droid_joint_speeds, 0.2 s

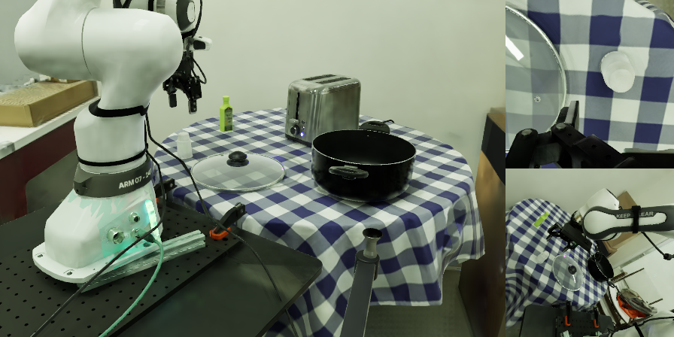R joints 28 9 3 -139 -2 147 43, 426 249 135, -1 0 -100, 18 98 0, 83. Camera -436 -595 471, 75 53 -39, 58 -82 0

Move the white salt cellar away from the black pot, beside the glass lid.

done
